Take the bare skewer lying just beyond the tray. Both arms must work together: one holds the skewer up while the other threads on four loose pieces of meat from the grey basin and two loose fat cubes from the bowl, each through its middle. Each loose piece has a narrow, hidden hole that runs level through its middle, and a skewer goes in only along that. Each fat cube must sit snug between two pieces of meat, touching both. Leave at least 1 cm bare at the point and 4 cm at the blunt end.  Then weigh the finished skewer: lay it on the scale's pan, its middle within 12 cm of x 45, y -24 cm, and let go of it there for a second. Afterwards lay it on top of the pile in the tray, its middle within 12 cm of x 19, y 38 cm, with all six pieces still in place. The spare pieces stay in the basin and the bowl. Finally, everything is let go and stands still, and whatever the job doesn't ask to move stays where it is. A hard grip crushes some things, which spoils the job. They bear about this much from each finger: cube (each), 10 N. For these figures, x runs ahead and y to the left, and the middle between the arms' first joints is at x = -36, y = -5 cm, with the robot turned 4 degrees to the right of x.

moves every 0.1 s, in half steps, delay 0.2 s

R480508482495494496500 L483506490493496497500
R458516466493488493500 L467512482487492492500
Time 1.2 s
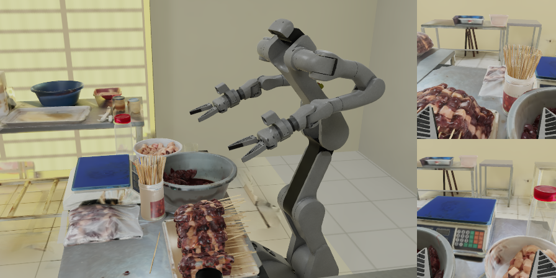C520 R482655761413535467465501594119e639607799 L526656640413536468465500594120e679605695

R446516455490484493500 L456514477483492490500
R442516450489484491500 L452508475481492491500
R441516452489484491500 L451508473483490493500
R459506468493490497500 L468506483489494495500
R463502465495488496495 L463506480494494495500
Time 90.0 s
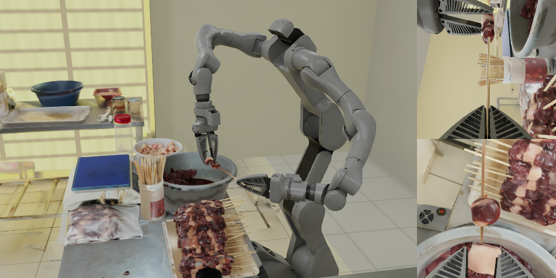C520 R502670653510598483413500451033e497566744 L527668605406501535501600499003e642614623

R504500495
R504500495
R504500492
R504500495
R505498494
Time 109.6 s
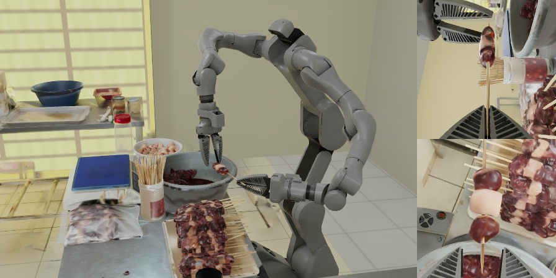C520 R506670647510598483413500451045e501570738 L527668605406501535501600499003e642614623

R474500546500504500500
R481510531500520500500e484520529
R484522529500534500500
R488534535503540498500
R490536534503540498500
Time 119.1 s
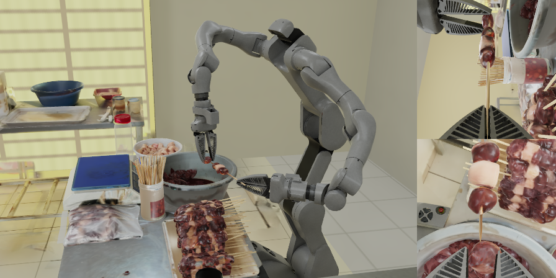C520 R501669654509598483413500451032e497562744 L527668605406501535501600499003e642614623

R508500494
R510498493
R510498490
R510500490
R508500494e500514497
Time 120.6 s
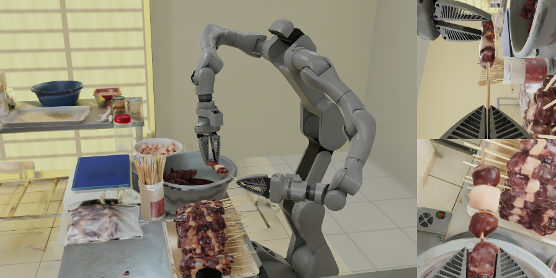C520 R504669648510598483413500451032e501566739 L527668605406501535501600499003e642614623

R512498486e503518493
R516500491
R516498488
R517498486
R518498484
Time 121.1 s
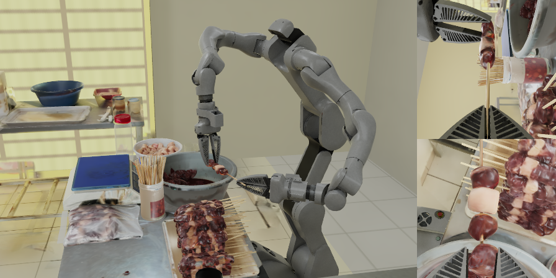C520 R504669646509598483413499451032e502568737 L527668605406501534501600499003e642614623

R500500500500500500500
R500500500
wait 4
R502500499500500500511
R502500499500500500511
R500500500500500500507
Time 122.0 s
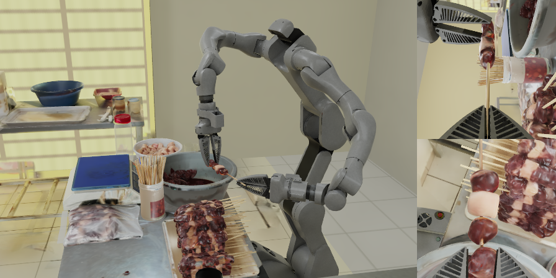C520 R505669645509598484413499451034e502568736 L527668605406501534501600499003e642614623

hold
hold
hold
R501500504
R500500510499498498500
R501500512498498497500
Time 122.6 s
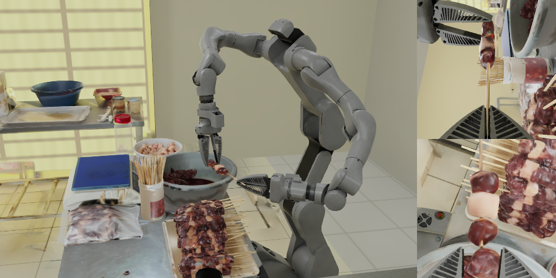C520 R505669645509598484413499451042e502568736 L527668605406501535501600499003e642614623

R500498507
hold
R504498499
R505498496499498498489
R505498496499498498489
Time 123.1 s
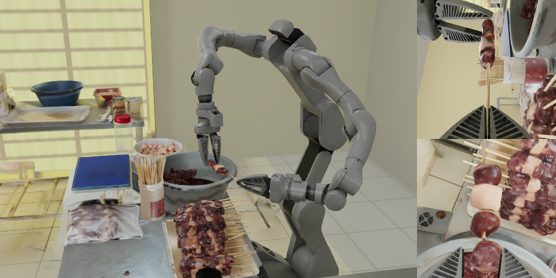C520 R504670648510598483413500451042e500568739 L527668605406501535501600499003e642614623

R500498500500500500495
hold
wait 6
R502500496
R506500491
R507500490
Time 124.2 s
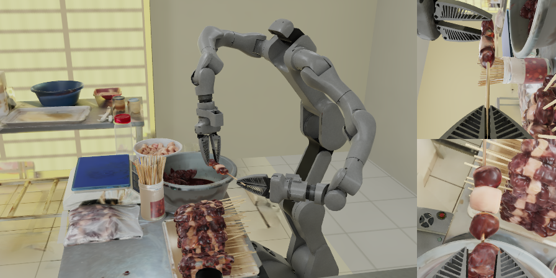C520 R505669647510598483413500450032e500568739 L527668605406501535501600499003e642614623

R510500490
R510500490
R511500487
R509502489
R507502490
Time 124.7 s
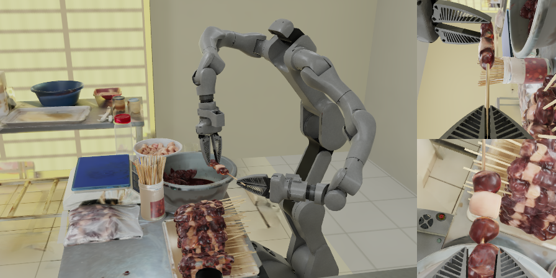C520 R506669645510598483413500450032e502568737 L527668605406501535501600499003e642614623

R507502490e505518494
R507502490e504520492
R511506492
R510504493
R509500491
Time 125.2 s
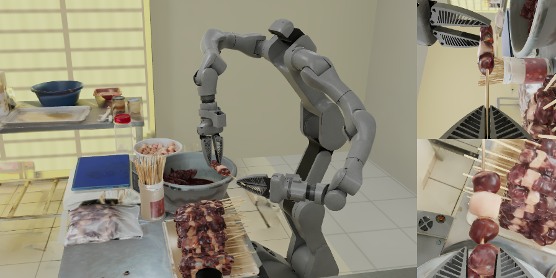C520 R507669642510598483413500450032e504570735 L527668605406501535501600499003e642614623

R507500490
R507502490
R505502494
R503502498
hold
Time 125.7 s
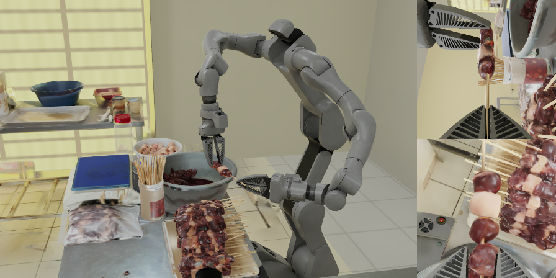C520 R509669641510598483413500450032e505571733 L527668605406501535501600499003e642614623

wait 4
R502500499500500500514
R502500499500500500514
R500500500500500500508
hold
hold
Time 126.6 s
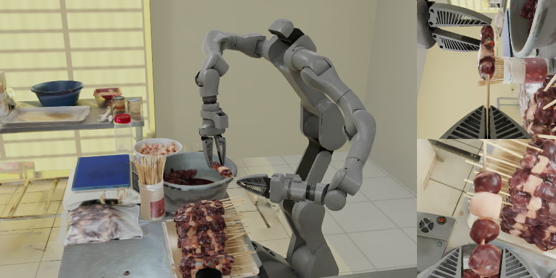C520 R509669640510598483413500450044e505571733 L527668605406501535501600499003e642614623

hold
R488500524
R472500547
R463498561
R461496565
R459498566
R472500543
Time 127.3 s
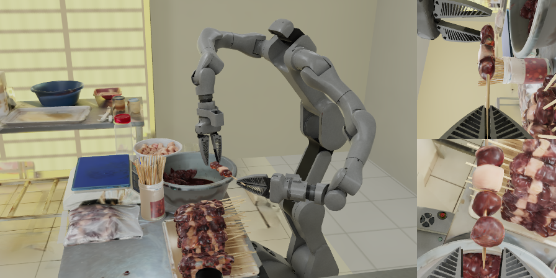C520 R504669649510598483413500450045e499570741 L527668605406501535501600499003e642614623

R472500543500510500500e477506544
R468500555500516500500e473508554
R463506571502518499500
R477504546502510499500
R477502546502512499500
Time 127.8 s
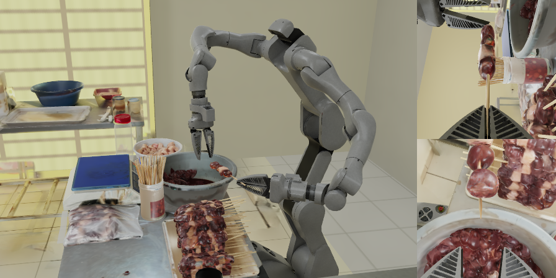C520 R496669662509598482410500456045e492569754 L527668605406501535501600499003e642614623

R472502557501518502500
R463504568501520502500
R477504546502512499500e491486539
R477504546502514499500e494482539
R466496552501516502500
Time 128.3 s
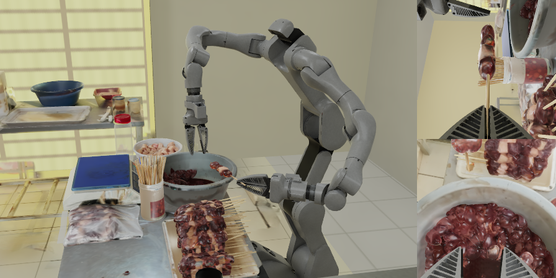C520 R490670675507598481405500468045e488570766 L527668605406501535501600499003e642614623

R459500566501520502500
R473502549503514500500
R475502548502512499500
R470504558502516499500e500482552
R463504571503520500500e502478560
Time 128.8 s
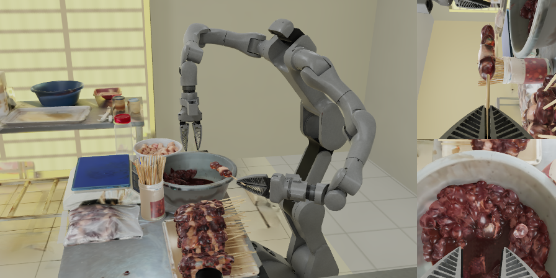C520 R483670686504598481402500479045e486568775 L527668605406501535501600499003e642614623

R472494537500512503500
R475498540498512501500
R470502558500518500500
R463502568502520499500e508486556
R477502546502512499500e506480533
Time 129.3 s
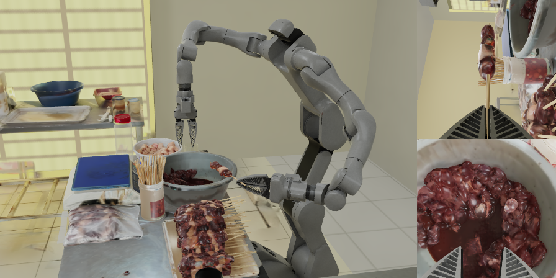C520 R475670699502598481400500493045e486566787 L527668605406501535501600499003e642614623

R477494536498512501500
R470498551500516500500
R463502568503520500500
R477500546501514502500
R478502545500514500500
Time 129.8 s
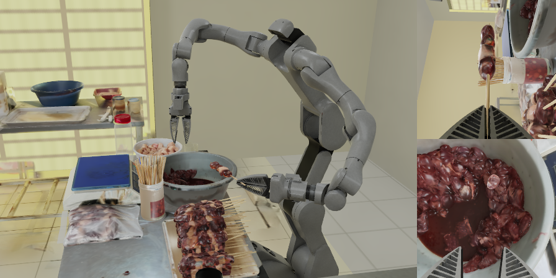C520 R468671712499598481400501507045e488564798 L527668605406501535501600499003e642614623

R473504559502516499500e514490539
R466504569502520499500e516488543
R474494536498512501500
R474498539498512501505
R468506555501516502505
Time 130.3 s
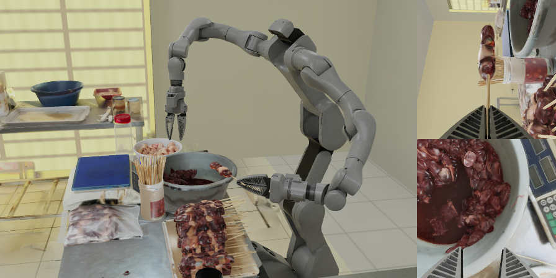C520 R461672725497598482402501521045e492564808 L527668605406501535501600499003e642614623

R465510567503520500500
R478506545502512499500
R480512544502512499500
R472520557500514500500
R466524569501516502500e518506532
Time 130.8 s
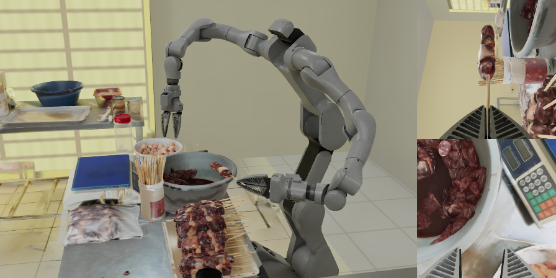C520 R455673736495598482405501532049e495565815 L527668605406501535501600499003e642614623

R482516540500510500500e510496517
R476514532500508500500
R473528544500510500500
R473540559500512500500
R487528537500508500500
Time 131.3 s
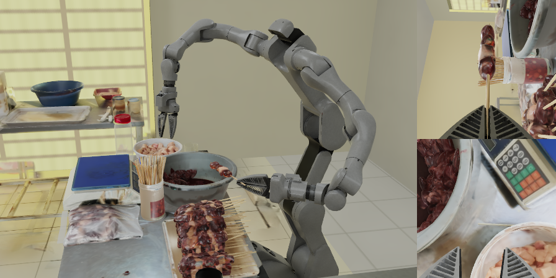C520 R448678749493598484409500541049e498567820 L527668605406501535501600499003e642614623

R489534533500506500500
R482546540500506500500
R485554548502508499500
R491536531
R494530526
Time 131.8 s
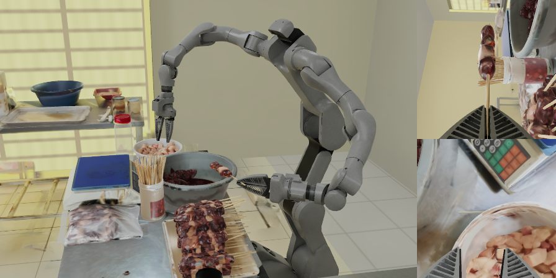C520 R443687759491598484412500547049e500571824 L527668605406501535501600499003e642614623

R491530526499504498500
R493530525
R495526521
R497520517502502499500
R499516516
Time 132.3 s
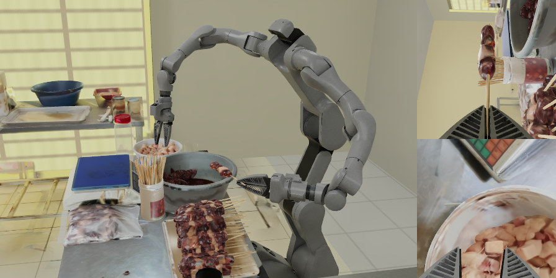C520 R440694765491598484413500549049e501574825 L527668605406501535501600499003e642614623

R499514513e504516505
R498514511e504516505
R503516515502504499500
R502512513
R500510510
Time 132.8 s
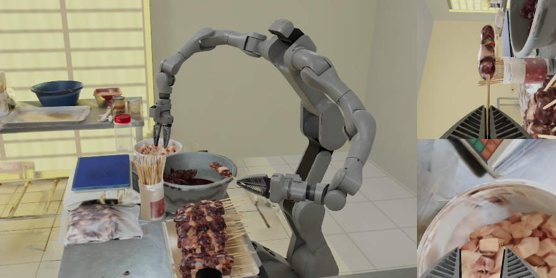C520 R439698767491598484413500550049e501577825 L527668605406501535501600499003e642614623

R499506508
R499504506
hold
hold
hold
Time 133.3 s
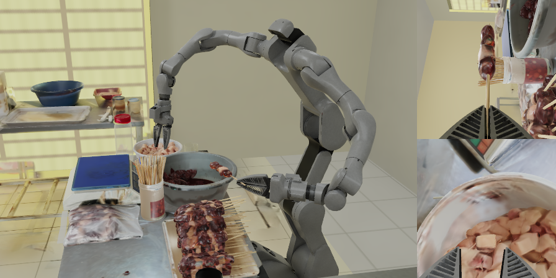C520 R439699769491598485414500551049e501578825 L527668605406501535501600499003e642614623

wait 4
R499526498
R496546498
R499542498
R499534496
R497530492
R496526491
R497516490
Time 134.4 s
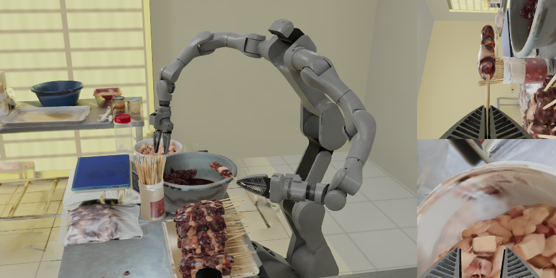C520 R438708769491599485414500551049e500581824 L527668605406501535501600499003e642614623

R499514491
R497512492
R497510492
R496508491
R496506491
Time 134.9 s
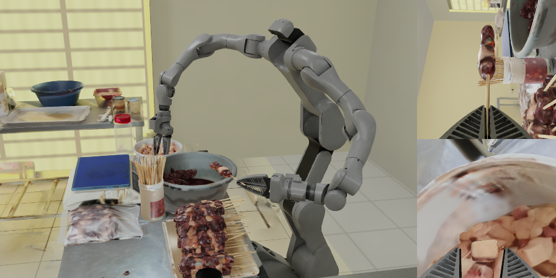C520 R438713769491599485414500551049e499584822 L527668605406501535501600499003e642614623

R497508492
R497508492
R497504492
R497500492
R497498492
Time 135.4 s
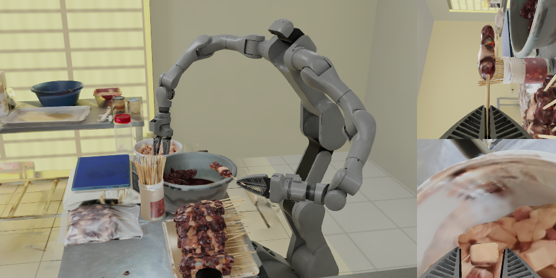C520 R438715768492599485414500551049e499585821 L527668605406501535501600499003e642614623

R497496492498500501483
R497496492498500501483
R499498496500500500493
R499498496
Re504508502
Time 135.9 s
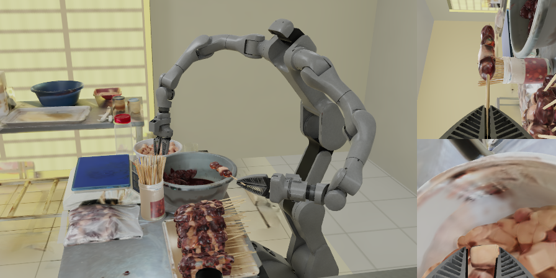C520 R438716768491598485414500551033e499585821 L527668605406501535501600499003e642614623

Re502508503
R507506510
R505504504
hold
hold
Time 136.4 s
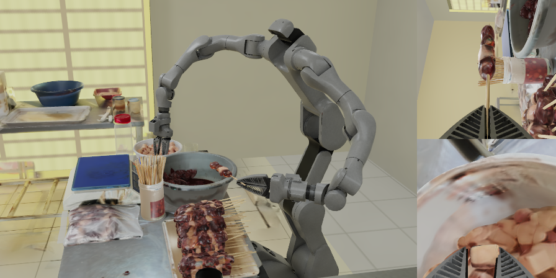C520 R438716767491599485414500551033e499586821 L527668605406501535501600499003e642614623

hold
hold
hold
R504472505
R506444508
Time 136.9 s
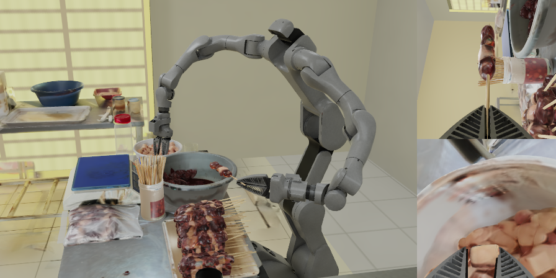C520 R438715767491599485414500551033e499586821 L527668605406501535501600499003e642614623

R505412494498496501500
R510394480500492500500
R512392459498486501500
R514398443500484503500e495470496
R521410426500480503500e487476485
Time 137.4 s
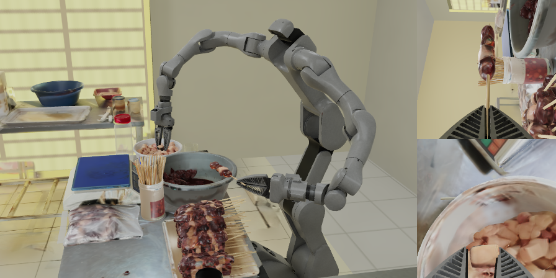C520 R441698765493599485412501547033e500579824 L527668605406501535501600499003e642614623

R537432422500476500500
R536454427500476500500
R531468431498478501500
R532476435500480500500
R521484458500488500500
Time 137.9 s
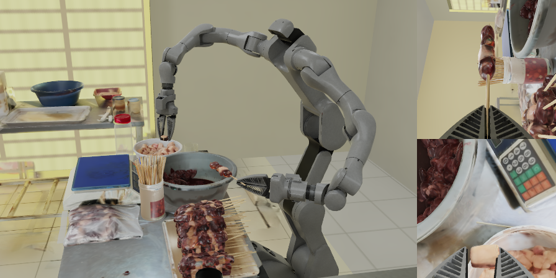C520 R448680747495598483405501530033e497572820 L527668605406501535501600499003e642614623

R525490455500488500500
R532492445500484500500
R537492434498480501500
R525496455500486500500
R527496451499486498500
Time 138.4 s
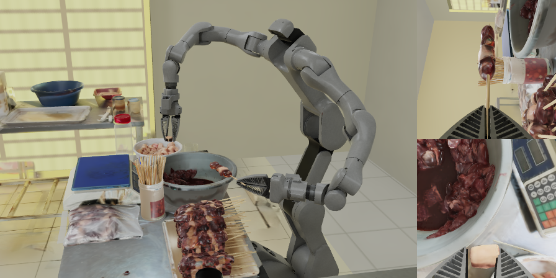C520 R455677734497598482401500516033e493569813 L527668605406501535501600499003e642614623

R533494439497484500500
R535492433498482501500
R526496454500486500500
R526496454500486500500
R531494441497484500500
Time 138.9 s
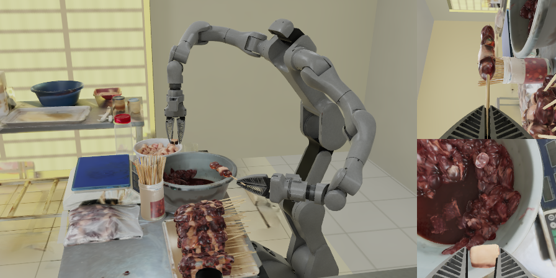C520 R463675721500598482400500503033e490568805 L527668605406501535501600499003e642614623

R536492430497480500500
R523496454500486500500
R523496454498486501500
R530494442498484501500
R536492430497480500500
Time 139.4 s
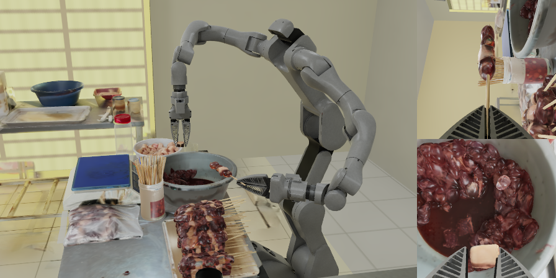C520 R470674709503598482401501489033e488566795 L527668605406501535501600499003e642614623

R523496454499486498500
R523496454500488500500
R528494440498484501500
R537492432498480501500
R525496452498488501500
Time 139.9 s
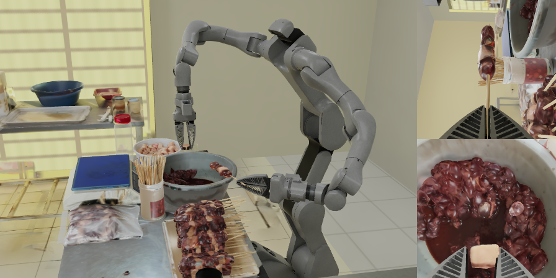C520 R477673696505598482403501476033e486565785 L527668605406501535501600499003e642614623

R525496452498488501500
R530496442499486498500
R539494430499484498500
R525496452498488501500
R527498451498490501500
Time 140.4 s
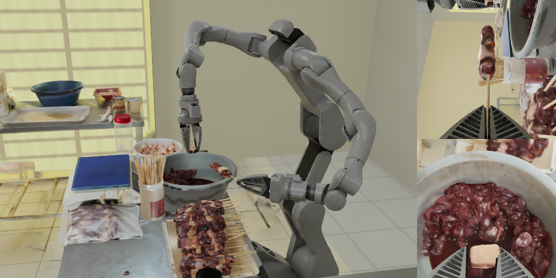C520 R484672684507598482406501465033e487565774 L527668605406501535501600499003e642614623

R531496441500490500500
R537496434499488498500
R525498452497492500500e509518461
R521500460498494501500e509518469
R521504470
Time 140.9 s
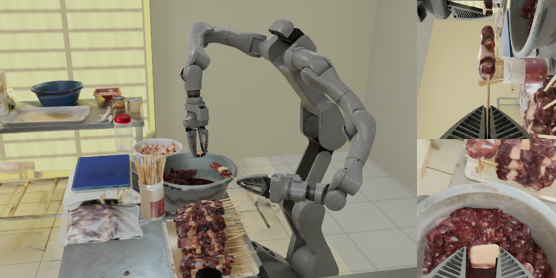C520 R492670669509598482410500455033e490565760 L527668605406501535501600499003e642614623

R519500469500496500500
R516500474
R512500476500496500500
R512500479
R507500483
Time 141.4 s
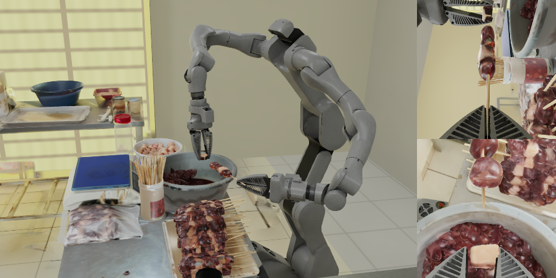C520 R496670663509598483412500453033e492568754 L527668605406501535501600499003e642614623

R507500485
R507498485497498500500
R507498485
R505498486500498500500
R503498488
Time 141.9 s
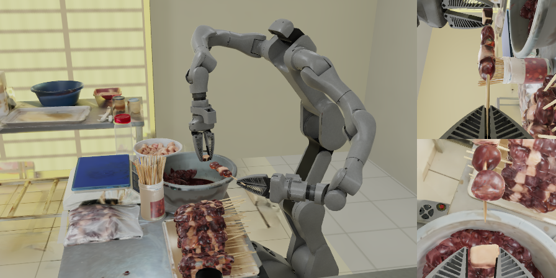C520 R498671659510598483413500451033e493568750 L527668605406501535501600499003e642614623

R501500492
R499500496
R498500497
R498500497
R498500497
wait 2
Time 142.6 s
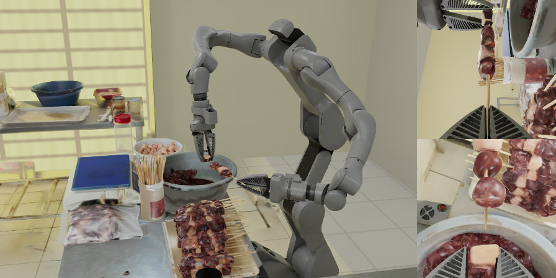C520 R499670658510598483413500451033e494568749 L527668605406501535501600499003e642614623

hold
R498500497500498500500
R495502494498496501500
R501500492
R504500492
R504500492
R505500494
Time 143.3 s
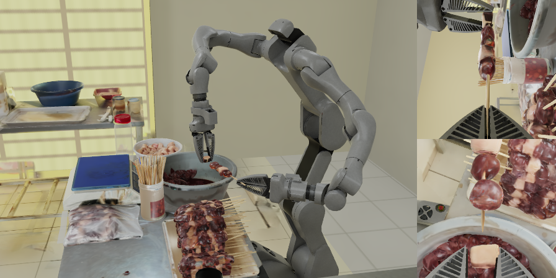C520 R499671657510598482414500449033e494568748 L527668605406501535501600499003e642614623

R509500491
R507500493
R508500494
R509500491
R509500491
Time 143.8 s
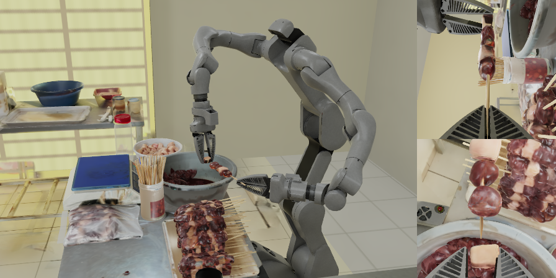C520 R499671655509598482414499449033e495568746 L527668605406501535501600499003e642614623

R509498491
R509498491
R509500491
R506500495
R508500494
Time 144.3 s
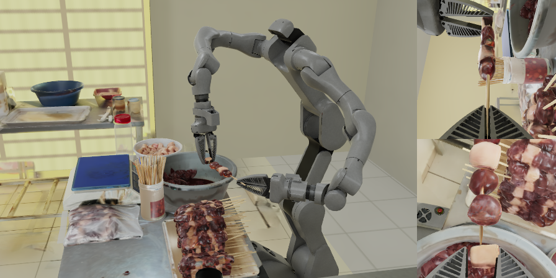C520 R501670652509598482414499449033e496569745 L527668605406501535501600499003e642614623

R509500491
R509500491
R506498495
R508498494
R509498491
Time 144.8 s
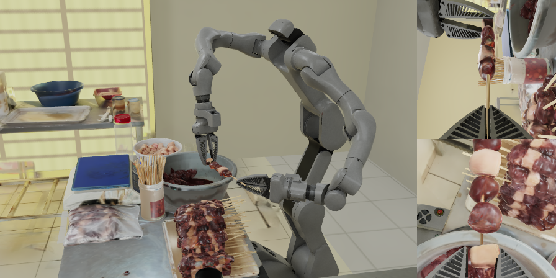C520 R502671650509598482414499449033e498569742 L527668605406501535501600499003e642614623

R510500490
R508500494
R508500494
R507498493
R509498491
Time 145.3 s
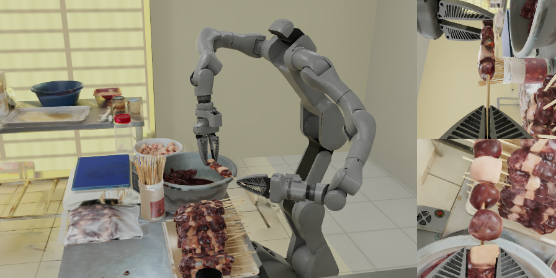C520 R503670649509598482414499449033e499570741 L527668605406501535501600499003e642614623

R508500494e504514495
R508500494e505514494
R511502495
R510500493
R508500494
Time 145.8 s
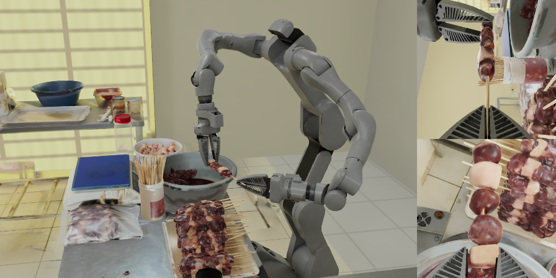C520 R504670647509598482414499449033e500571739 L527668605406501535501600499003e642614623

R508500494
R509500491
R510498490
R508498494
R508498494
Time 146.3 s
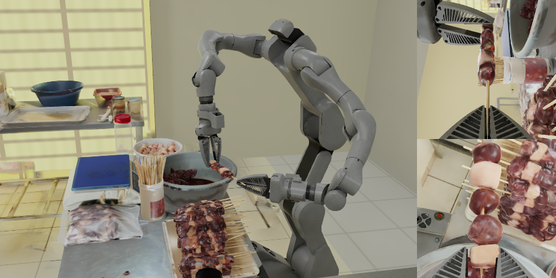C520 R505670645509598482414499449033e501572737 L527668605406501535501600499003e642614623

R509500491
R510500490
R510500493
R510498493
R510498490
